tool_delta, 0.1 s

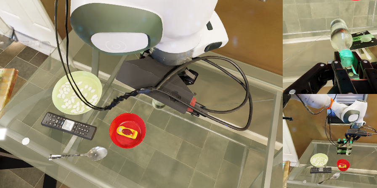R 66 418 253, 7 98 17, -87 -2 50, 26. Camera 633, 0 89 45, 100 0 0

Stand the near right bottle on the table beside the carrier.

R490481521502497500475
